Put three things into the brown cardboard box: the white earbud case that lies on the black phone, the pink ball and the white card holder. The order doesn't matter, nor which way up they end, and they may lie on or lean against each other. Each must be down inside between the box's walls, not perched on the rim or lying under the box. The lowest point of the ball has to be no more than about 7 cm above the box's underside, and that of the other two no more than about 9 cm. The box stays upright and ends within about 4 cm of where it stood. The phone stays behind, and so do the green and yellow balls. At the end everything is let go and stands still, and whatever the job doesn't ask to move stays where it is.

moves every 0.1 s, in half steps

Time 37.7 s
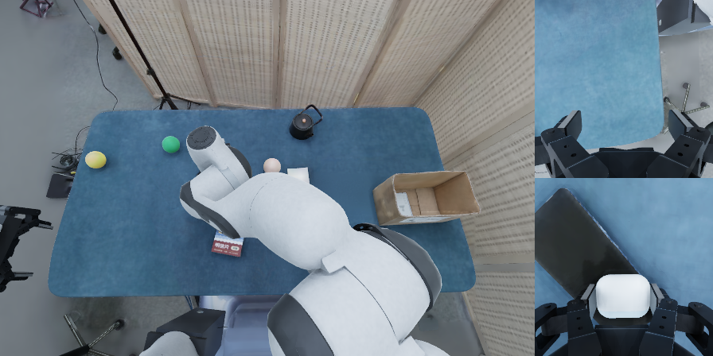C569 R461704320500600500599500513050e524581240 L381630259500600500489500401085e428552150

R503500499500500500460
R501500498500500500460
R501500498500500500460
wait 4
R501482498
R501464498
R501424498
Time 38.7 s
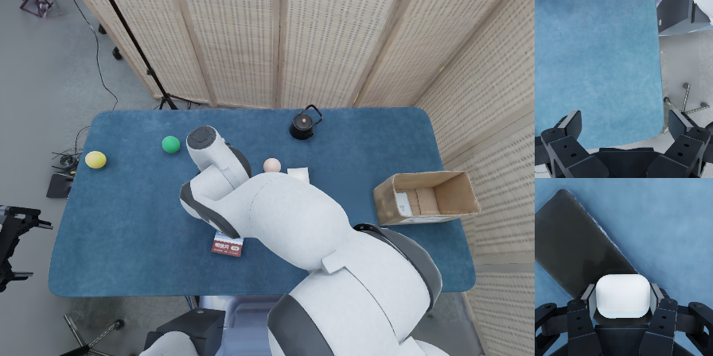C569 R461703321500600500599500513050e524580240 L381630259500600500489500401085e428552150

R501386498
R502398494
R504422489
R504458484
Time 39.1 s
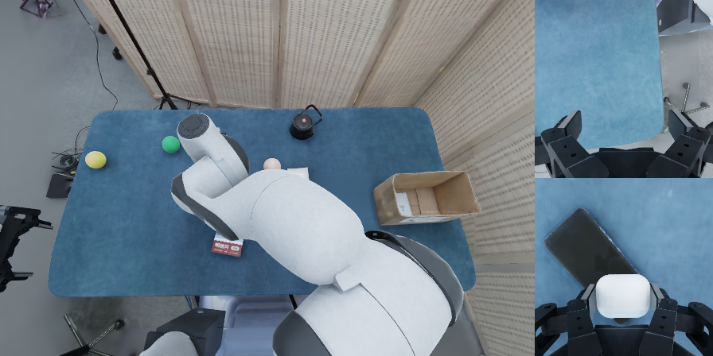C569 R460691323501600503599499513050e525575237 L381630259500600500489500401085e428552150

R507484481493502502490
R505496481493502502490
R505496481493502502490
R504494484493502502490
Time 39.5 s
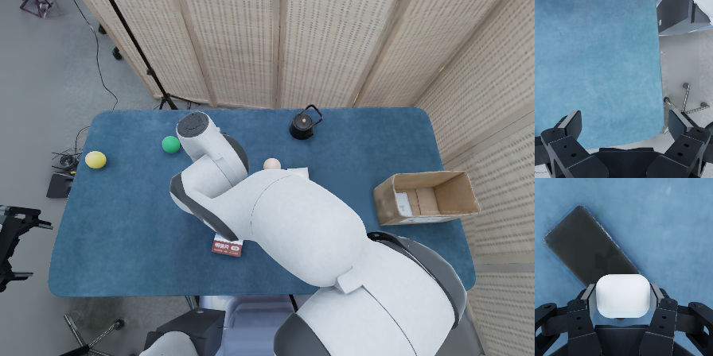C569 R460691322501600502599499513050e525575236 L381630259500600500489500401085e428552150

R504492489
R503492492
R503492497
R503494497
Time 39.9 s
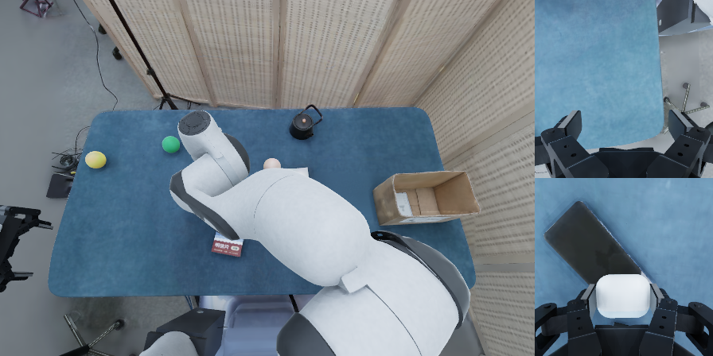C569 R461690321500600499599500511050e526574236 L381630259500600500489500401085e428552150

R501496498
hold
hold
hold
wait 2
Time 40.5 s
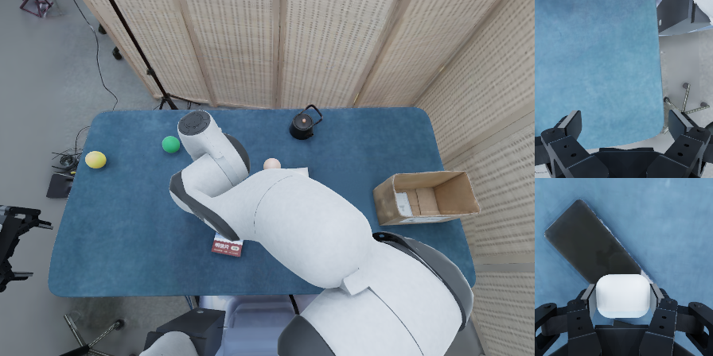C569 R461690320500600499599500511050e526573236 L381630259500600500489500401085e428552150

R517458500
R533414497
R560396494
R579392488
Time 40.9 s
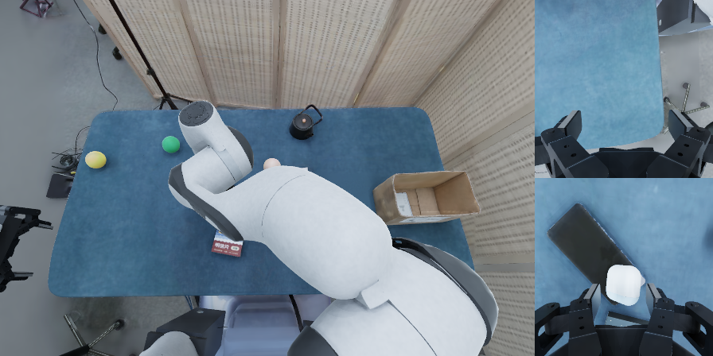C569 R465680321500600499599500512042e529569233 L381630259500600500489500401085e428552150

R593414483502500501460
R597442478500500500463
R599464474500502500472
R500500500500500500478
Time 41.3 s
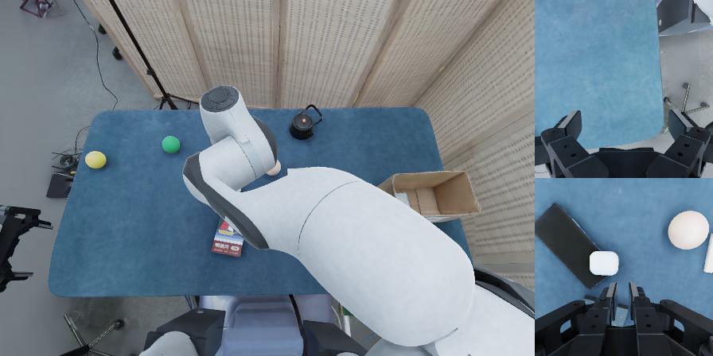C569 R477671320500600499599500512013e536561227 L381630259500600500489500401085e428552150

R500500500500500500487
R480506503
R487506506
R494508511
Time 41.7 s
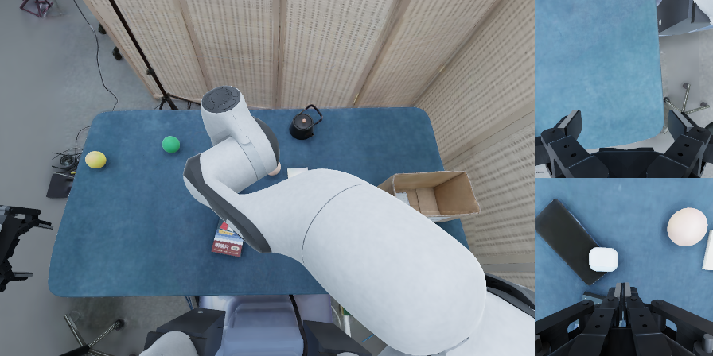C569 R478670318500600499599500512001e536560226 L381630259500600500489500401085e428552150

R496508511
R496508511
R485534512500502500540
R474560514500504500540
R465584515503506499540
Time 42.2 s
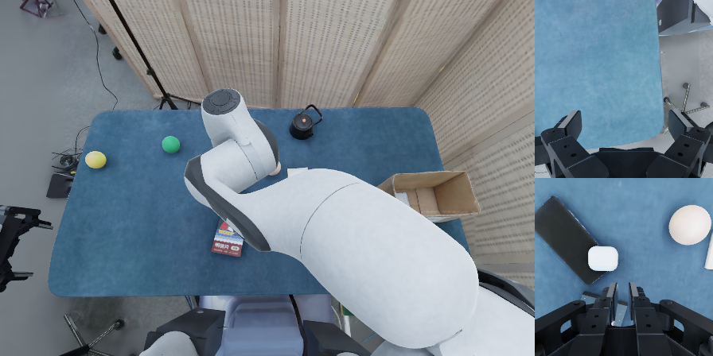C569 R477673318500600498599500512017e536561227 L381630259500600500489500401085e428552150

R456598520504506499540
R455596524505506498540
R460586528505506498540
R465570532507506498538
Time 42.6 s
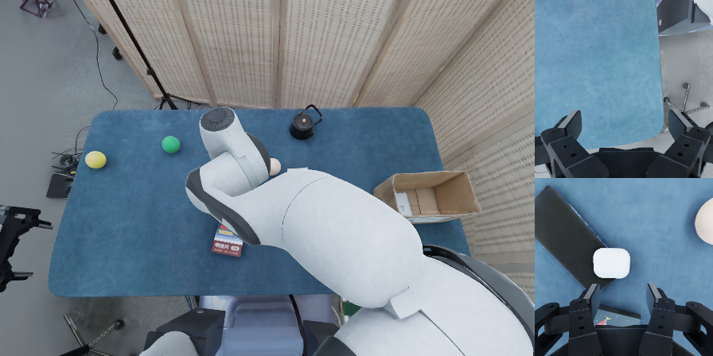C569 R472686317499600496599501511051e533566232 L381630259500600500489500401085e428552150

R473546533507506498529
R478536532508506496521
R480530531508506496512
R481528529510504497500
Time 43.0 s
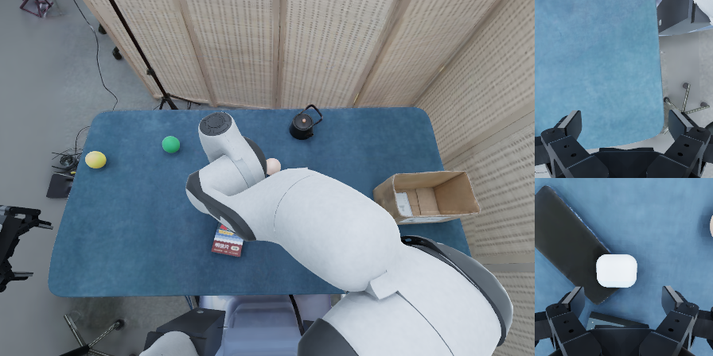C569 R470691318499600496600501510076e531570235 L381630259500600500489500401085e428552150

R482530527510504497500
R482530527508504496500
R482530525508504496500
R482528527508504496500
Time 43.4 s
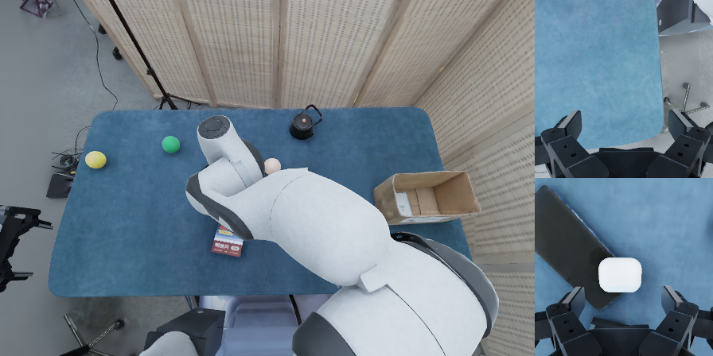C569 R469694318499600497600501509076e530572236 L381630259500600500489500401085e428552150

R484526526508504496500
R486522527507504498500
R489516526507504498500
R489512526509504499500
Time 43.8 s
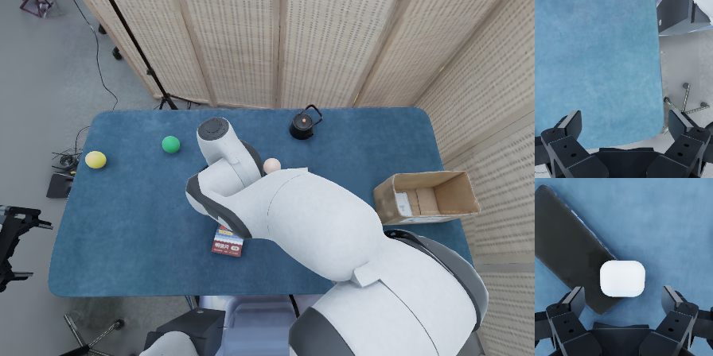C569 R468696318499600497600501509076e529573237 L381630259500600500489500401085e428552150

R489510524510504497500
R490508522508504496500
R492508523508502496500
R491508518505502498500
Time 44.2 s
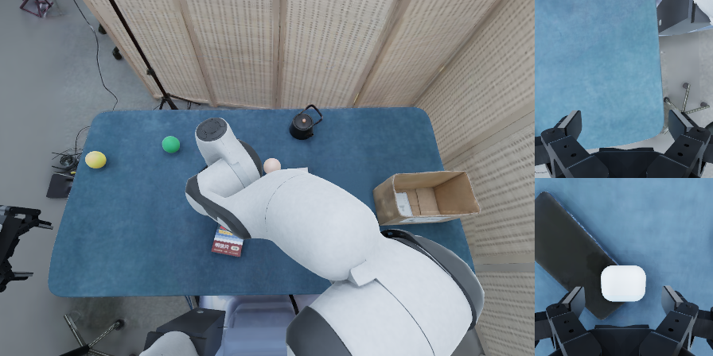C569 R468696319500600498600500508076e529574237 L381630259500600500489500401085e428552150

R493508514
R497506509
R501502504
hold
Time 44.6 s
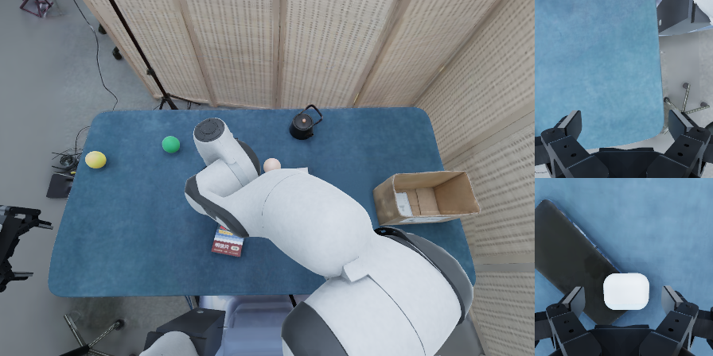C569 R467697321500600500600500508076e528576238 L381630259500600500489500401085e428552150

R503496499
R501496498
R501496496
R501496496
R501498496
R501498496
R501498496
R501498496
R504516489
R507536481
R507546481
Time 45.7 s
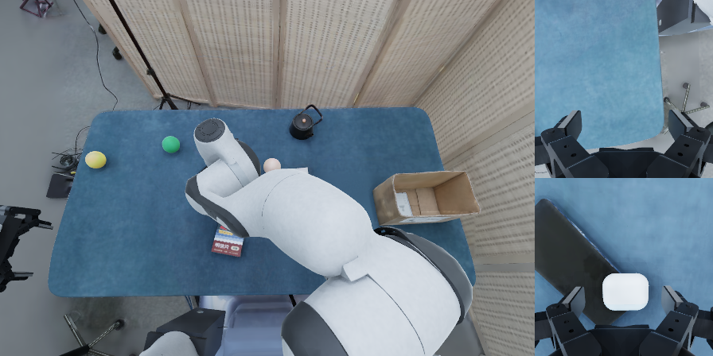C569 R467699321501600500600499508076e527576238 L381630259500600500489500401085e428552150

R505552485
R505540493
R503526497
R502512501
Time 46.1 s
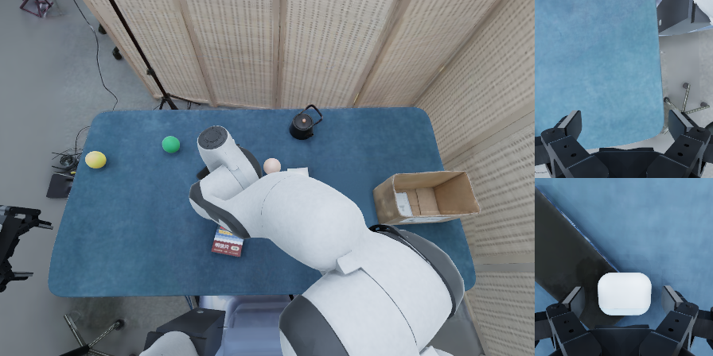C569 R468704319501600499600500508076e527578239 L381630259500600500489500401085e428552150

R502506501
R502504501
R502504501
R503504499502500501460
R503506499502500501460
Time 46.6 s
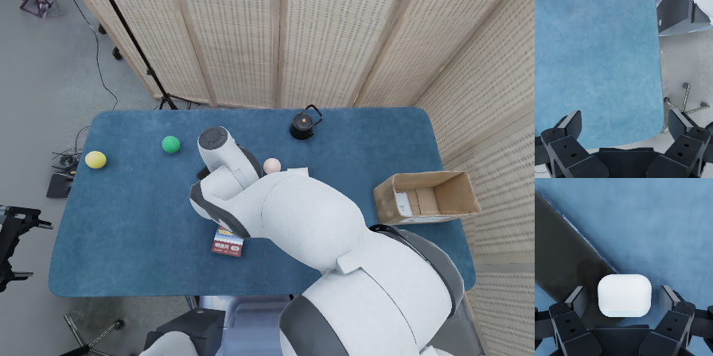C569 R467704320500600500600500508072e527578240 L381630259500600500489500401085e428552150

R503504497500500500460
R501504496500500500460
R501500498500500500460
R501500498500500500460
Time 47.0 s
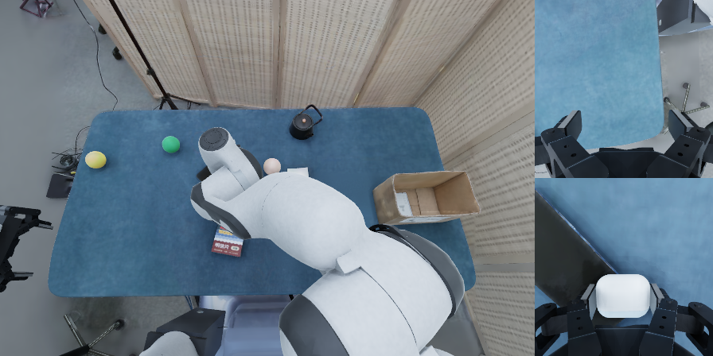C569 R468704320500600500600500508050e527578239 L381630259500600500489500401085e428552150

R501500498500500500460
R501500498500500500460
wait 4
R501482498
R501464498
R501424498
R501386498
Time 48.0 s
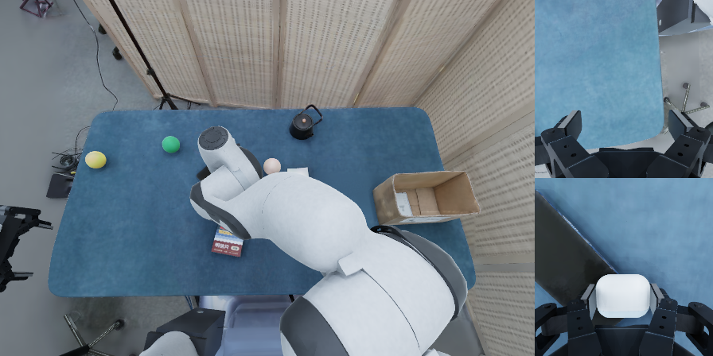C569 R468701320500600501600500508050e527576239 L381630259500600500489500401085e428552150

R502396494
R502420488
R504454484
R504482482494502500490
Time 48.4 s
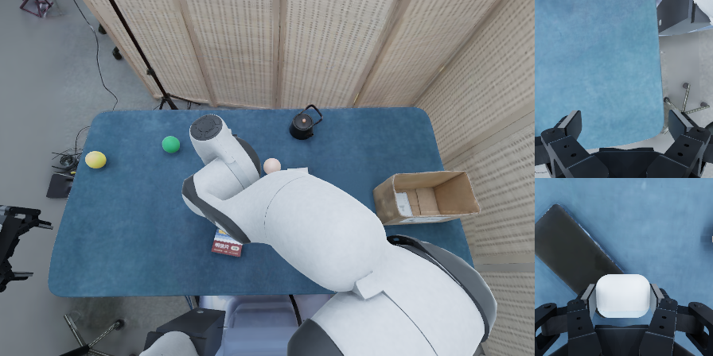C569 R467690321501600503600499508050e529571235 L381630259500600500489500401085e428552150

R503494486493502502490
R502496494
R500494500
R499494504
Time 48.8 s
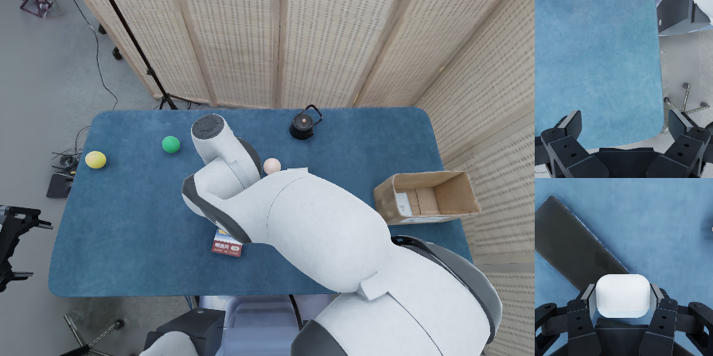C569 R468691319501600500600499507050e529570235 L381630259500600500489500401085e428552150

R499494504
R497496503
R497498503
hold
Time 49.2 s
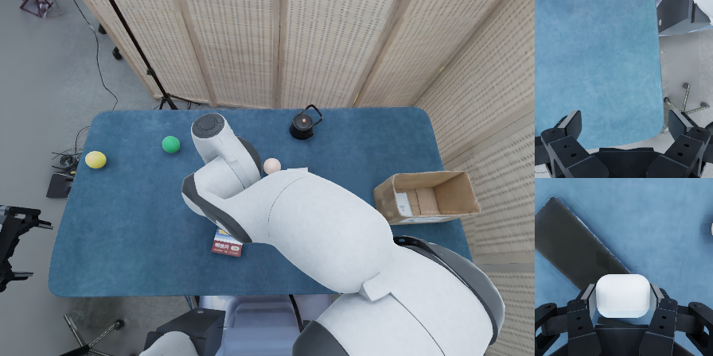C569 R468690319500600500600500507050e530570235 L381630259500600500489500401085e428552150

hold
hold
hold
hold
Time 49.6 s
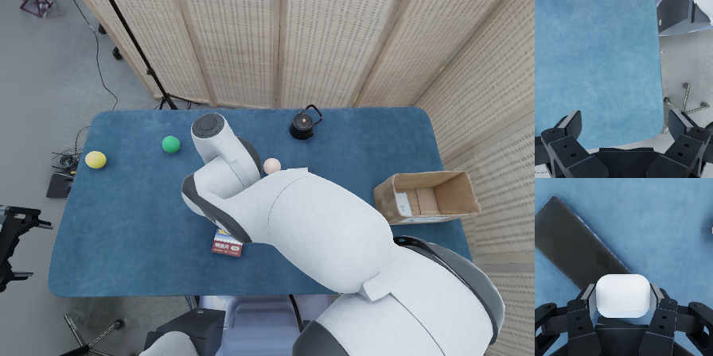C569 R468690319500600500600500508050e530570234 L381630259500600500489500401085e428552150

R516456502
R532412499
R557394495
R578392490
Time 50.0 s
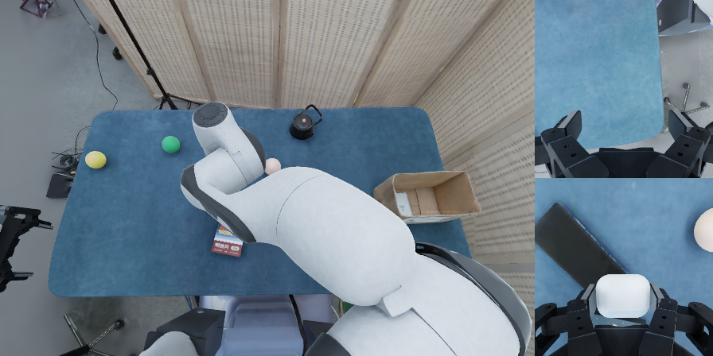C569 R472680320500600500600500508050e532566232 L381630259500600500489500401085e428552150

R592418480
R600444470
R600466464
R598478463
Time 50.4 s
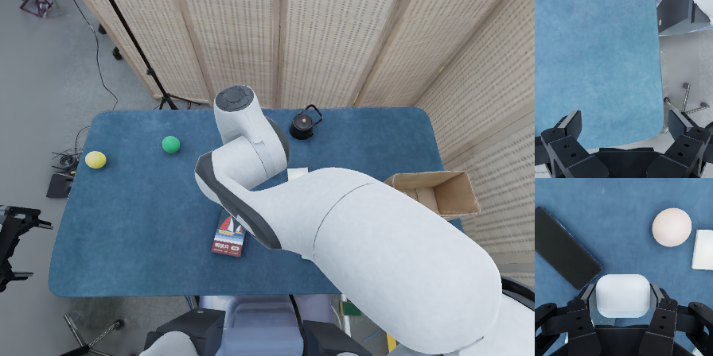C569 R483670320500600500600500507050e538559225 L381630259500600500489500401085e428552150

R598482465
R597482467
R598484470
R599486472
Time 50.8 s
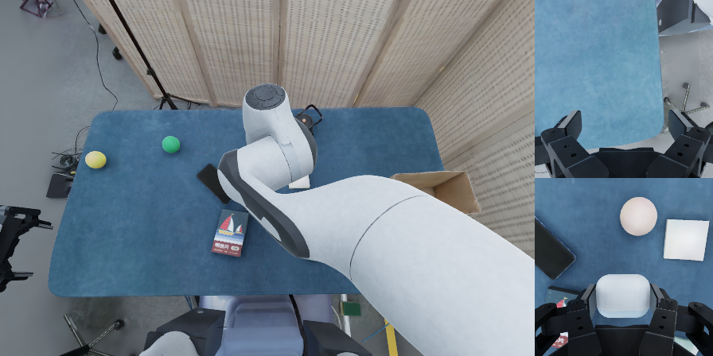C569 R499667317500600498600500508050e544554219 L381630259500600500489500401085e428552150

R599488474
R600488477506502500490
R600490477506502500490
R599490479506502500490
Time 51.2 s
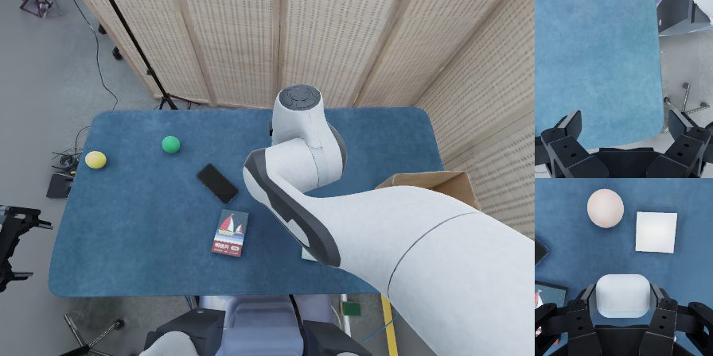C569 R514665314501600497600500507050e548550214 L381630259500600500489500401085e428552150

R599488479506500500490
R599488479506500500490
R597488478506500500490
R597488480506502502490
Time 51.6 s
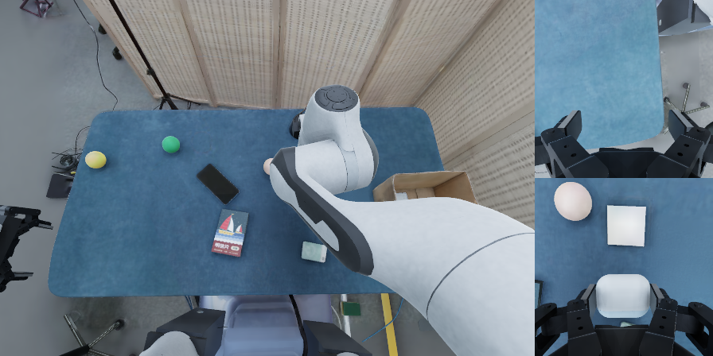C569 R528663312501600497600500508050e551548209 L381630259500600500489500401085e428552150

R597490480506502502490
R599490480506502500490
R599490480506502500490
R596490482506500500490
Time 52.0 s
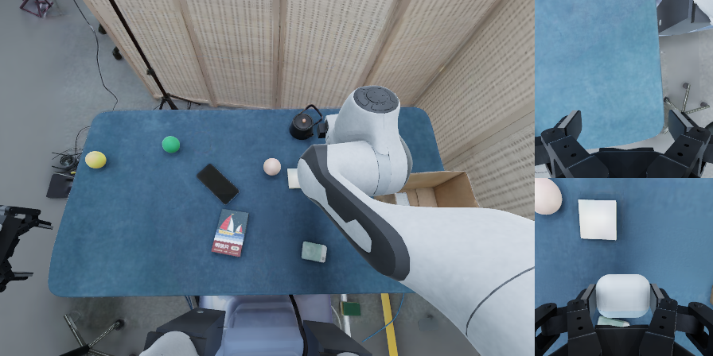C569 R543662310500600497600500507050e553546205 L381630259500600500489500401085e428552150

R596488482506500500490
R596488482506500500490
R596488482
R594490481
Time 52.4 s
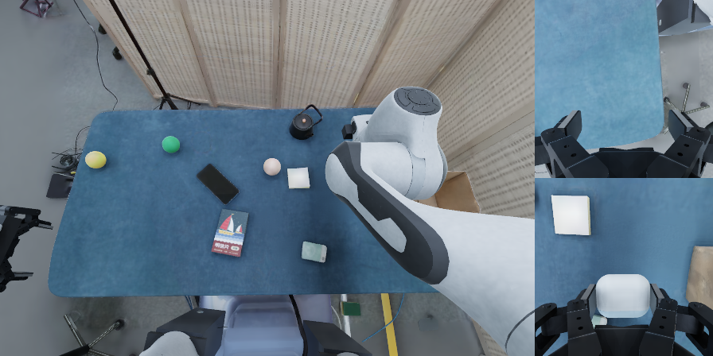C569 R557660309500600498600500507050e556545202 L381630259500600500489500401085e428552150

R595490479
R595490479
R595490479
R595488479
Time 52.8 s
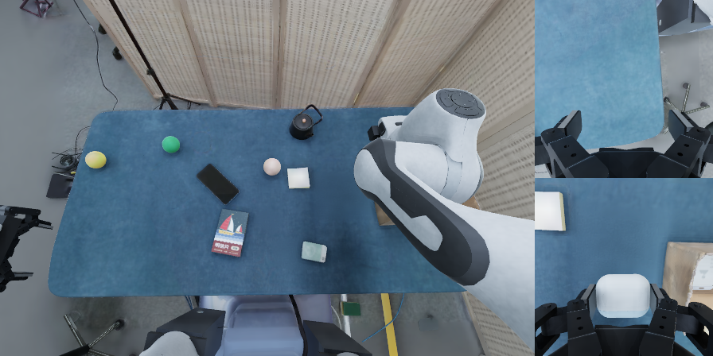C569 R572658307500600499600500507050e558544200 L381630259500600500489500401085e428552150

R593488478
R593490478
R593492478
R594496481
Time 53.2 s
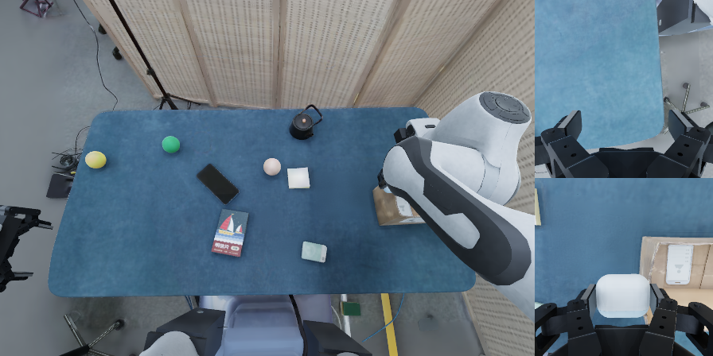C569 R586657304500600500600500507050e560544199 L381630259500600500489500401085e428552150

R593502483
R594508487
R593522491
R591534495
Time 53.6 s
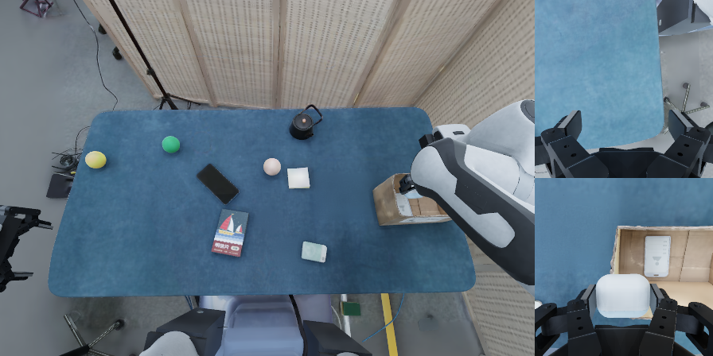C569 R599657300500600500600500507050e562544199 L381630259500600500489500401085e428552150

R585554501
R580570508
R570586513503502499490
R563594514
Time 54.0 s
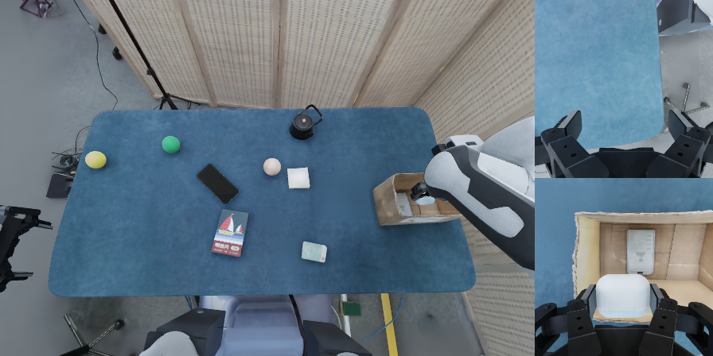C569 R609665298499600499600501507050e566546203 L381630259500600500489500401085e428552150

R550602516
R543604518
R532606518
R526608516
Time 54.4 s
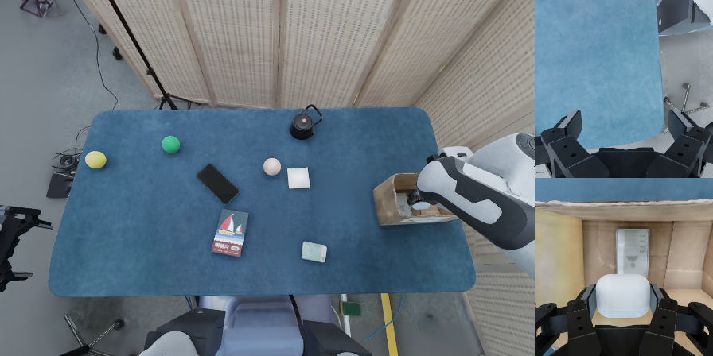C569 R614679298499600499600501507050e570550211 L381630259500600500489500401085e428552150

R520602516
R516592514
R514580516
R514556516
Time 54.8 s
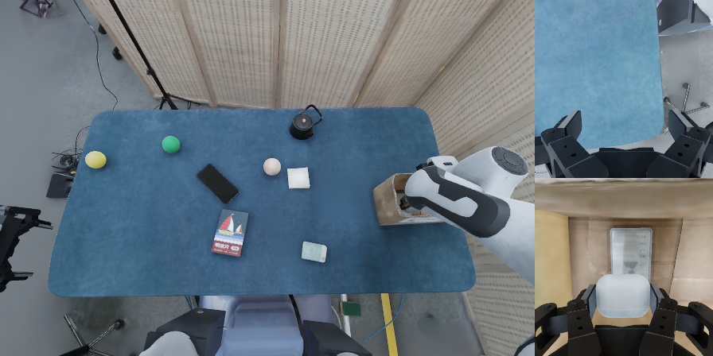C569 R615691298499600499600501507050e572554218 L381630259500600500489500401085e428552150

R511546517
R510538519
R510536519
R511536517
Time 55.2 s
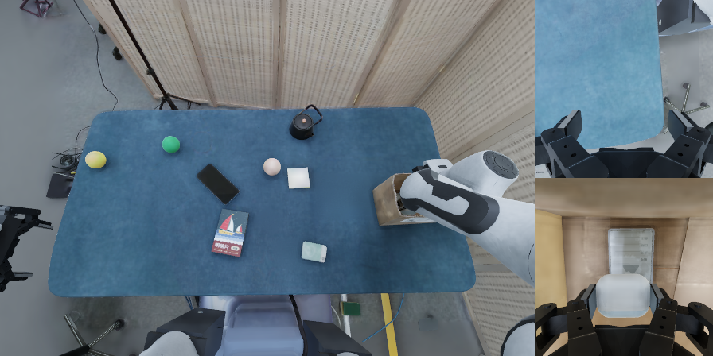C569 R615695298499600499600501507050e574556221 L381630259500600500489500401085e428552150

R511534517
R512534515
R511534517
R509534516
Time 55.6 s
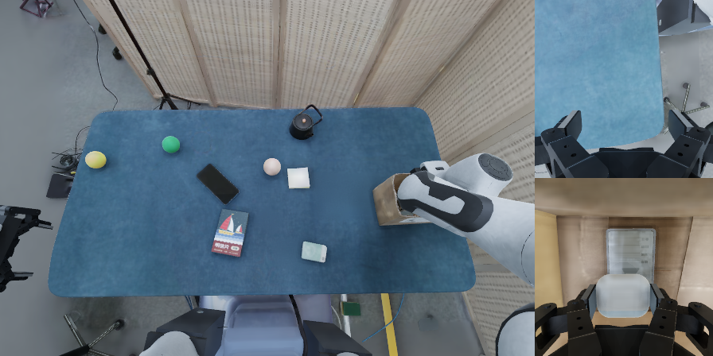C569 R615698298499600499600501507050e574558222 L381630259500600500489500401085e428552150

R509528516
R509522516
R510516514
R510512514
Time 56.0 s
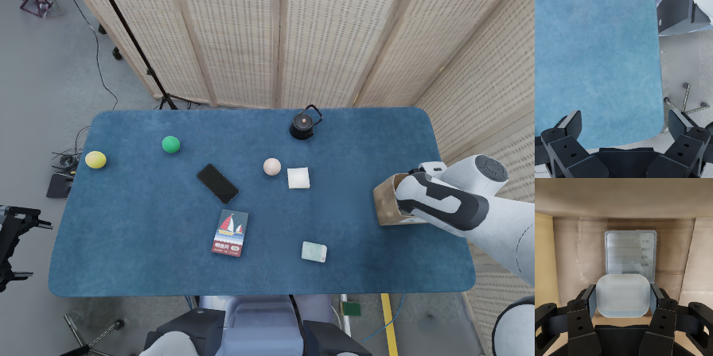C569 R615700299499600499600501507050e575559224 L381630259500600500489500401085e428552150

R509510512503502499516
R505508508501502498516
R502506505501502498516
R501502503501502498510
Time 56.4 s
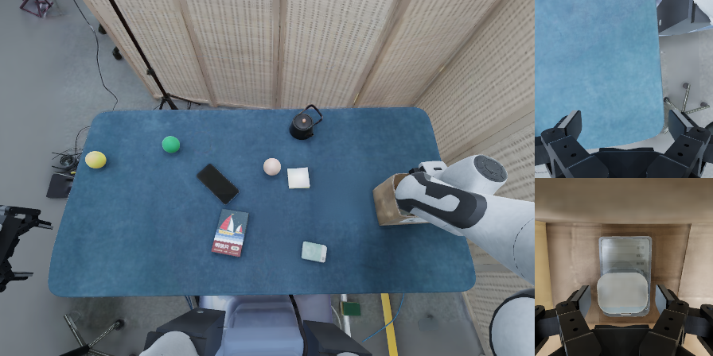C569 R616702300500600500600500506065e576560225 L381630259500600500489500401085e428552150

hold
hold
hold
hold
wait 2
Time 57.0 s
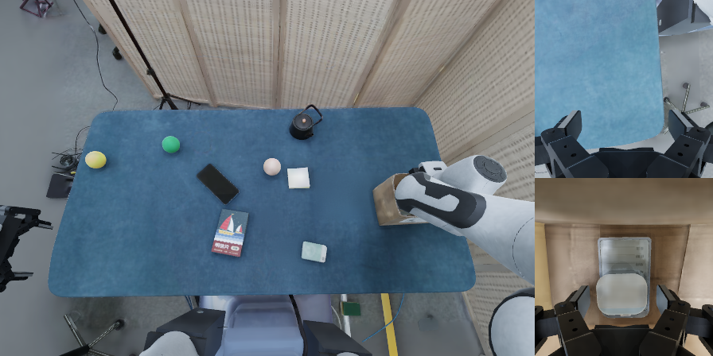C569 R616702300500600501600500506066e576560225 L381630259500600500489500401085e428552150

hold
hold
hold
hold
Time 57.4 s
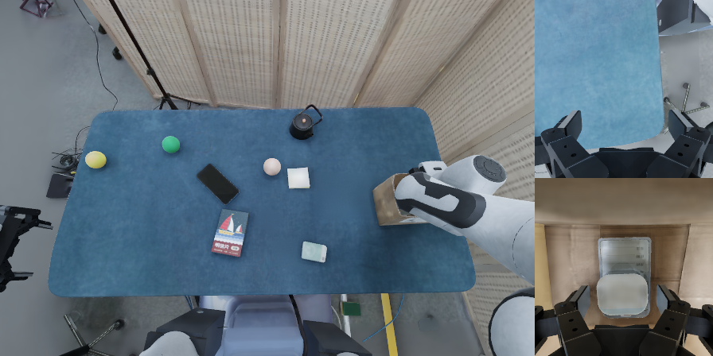C569 R616702300500600501600500505066e576560225 L381630259500600500489500401085e428552150

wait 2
R501498496
R501498496
R501498496
R501498496
hold
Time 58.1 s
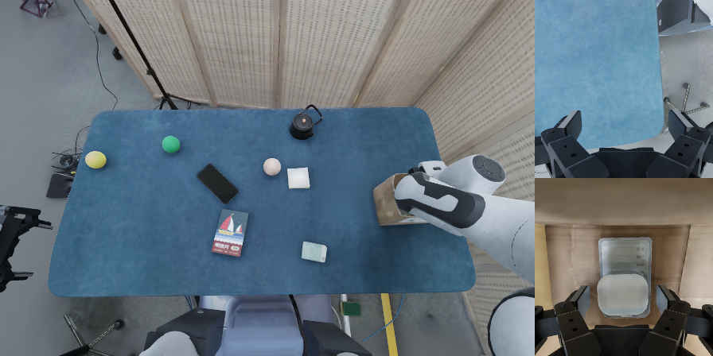C569 R616702300500600500600500505066e575560225 L381630259500600500489500401085e428552150

hold
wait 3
R499452497
R499404497
R497360497
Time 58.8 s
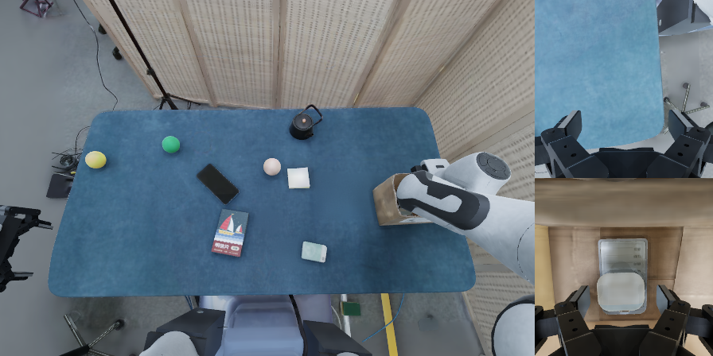C569 R617697301501600501600499506066e574558222 L381630259500600500489500401085e428552150

R494332494
R484324492
R475328493
R452344502497498503519
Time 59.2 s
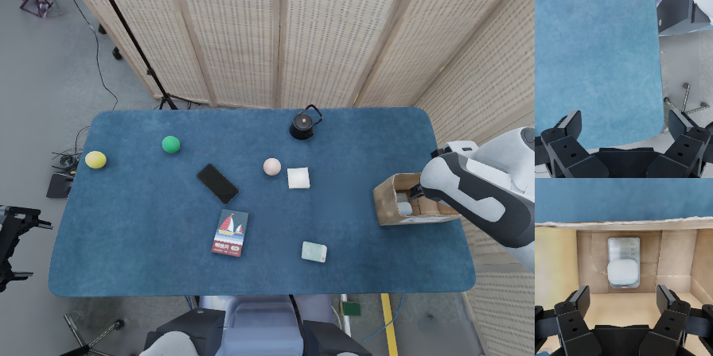C569 R615671301501600502600499505068e569549209 L381630259500600500489500401085e428552150

R434360512497498503519
R420396522497498503516
R413426528497500503507
R413460530
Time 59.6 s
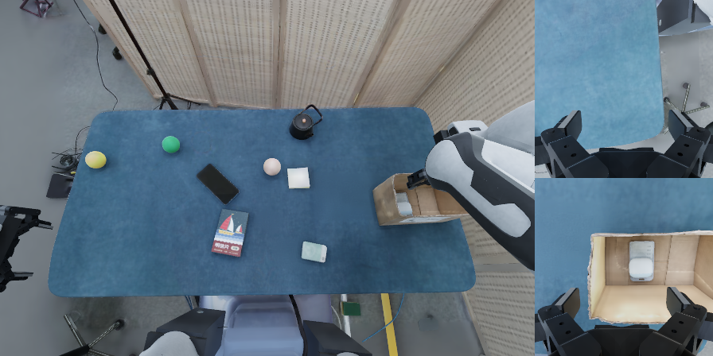C569 R604655304501600502600499506085e563545200 L381630259500600500489500401085e428552150

R412480532
R413496534
R413502534
R414508537
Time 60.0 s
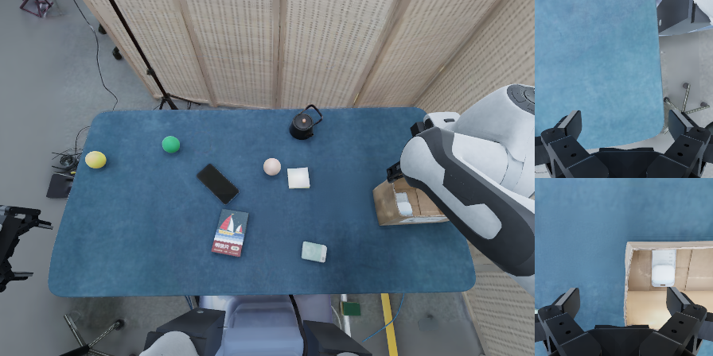C569 R590654308500600502600499505085e561544200 L381630259500600500489500401085e428552150

R414516537
R415522539
R415528541
R415532546
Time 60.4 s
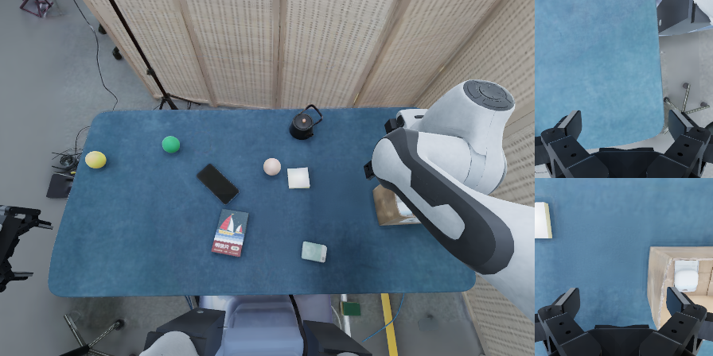C569 R577656310500600501600500505085e559545202 L381630259500600500489500401085e428552150

R416532550
R417532553
R416532555
R416532557
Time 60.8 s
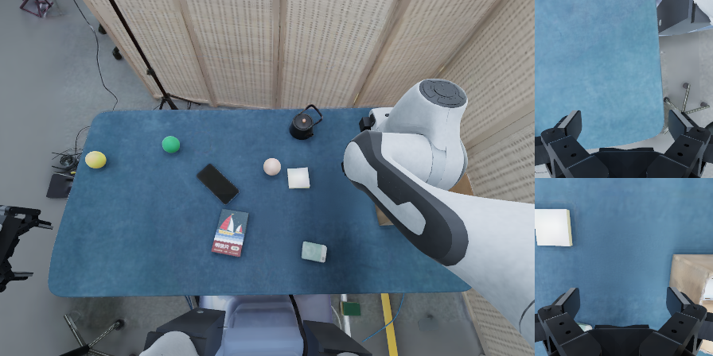C569 R566659314500600501600500505085e557546205 L381630259500600500489500401085e428552150

R416532557
R413532558
R413532558
R411534557
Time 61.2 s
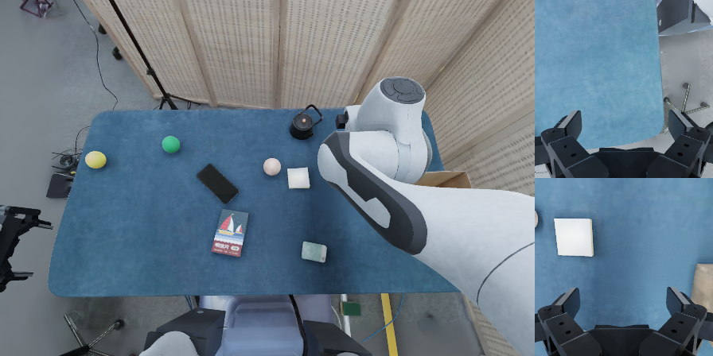C569 R551663319501600501600499505085e555548211 L381630259500600500489500401085e428552150

R411534557
R410534559
R410534559
R410536559
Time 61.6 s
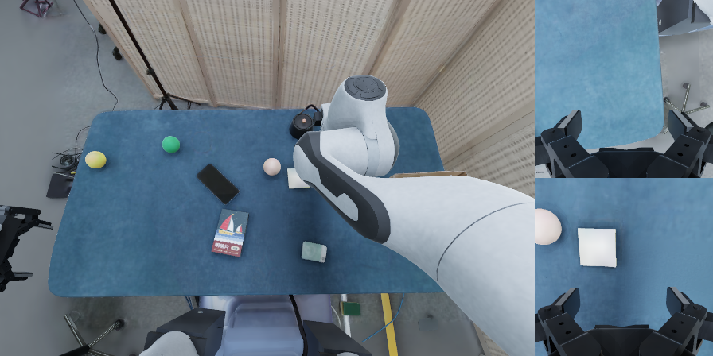C569 R540666322501600501600499506085e553550216 L381630259500600500489500401085e428552150

R409536558
R409538558
R409540558
R409544558
